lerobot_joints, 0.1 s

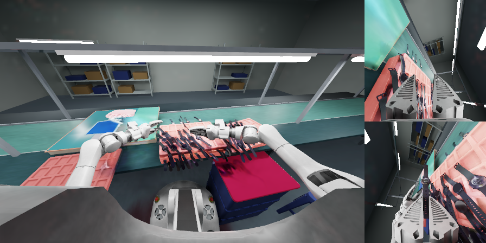R joints -68 -42 -16 -86 109 -58 4, 319 -41 234, 41 87 -27, 13 -35 -93, 16. L joints 82 20 -16 -93 -98 54 13, 398 194 222, 79 -56 -25, 5 -35 93, 59. Base. Camera -231 25 669, 84 0 -55, 0 -100 1
{"right_j1.pos": -67.7, "right_j2.pos": -41.8, "right_j3.pos": -16.1, "right_j4.pos": -85.8, "right_j5.pos": 109.4, "right_j6.pos": -58.0, "right_j7.pos": 3.5, "right_grip.pos": 14, "left_j1.pos": 82.2, "left_j2.pos": 20.1, "left_j3.pos": -15.9, "left_j4.pos": -92.8, "left_j5.pos": -98.2, "left_j6.pos": 53.6, "left_j7.pos": 12.6, "left_grip.pos": 49, "forward.pos": 0.0, "left.pos": 0.0, "turn_left.pos": 0.0}

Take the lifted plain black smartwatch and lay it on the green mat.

{"right_j1.pos": -67.7, "right_j2.pos": -36.6, "right_j3.pos": -18.4, "right_j4.pos": -79.4, "right_j5.pos": 109.5, "right_j6.pos": -57.5, "right_j7.pos": 9.8, "right_grip.pos": 2, "left_j1.pos": 85.8, "left_j2.pos": 14.5, "left_j3.pos": -15.0, "left_j4.pos": -93.3, "left_j5.pos": -98.6, "left_j6.pos": 51.3, "left_j7.pos": 6.4, "left_grip.pos": 50, "forward.pos": 0.0, "left.pos": 0.0, "turn_left.pos": 0.0}
